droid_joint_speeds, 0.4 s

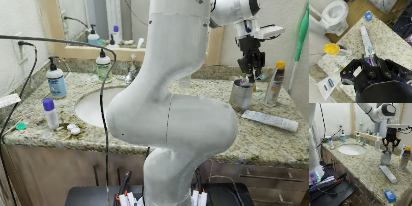R joints -12 20 -20 -104 -16 112 -60, 459 -374 145, -34 -22 -91, -55 83 0, 40. Camera -402 46 577, 85 -3 -53, -3 -100 0

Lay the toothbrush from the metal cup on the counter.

[0.00, 0.00, 0.00, 0.00, 0.00, 0.00, 0.00, 0.55]
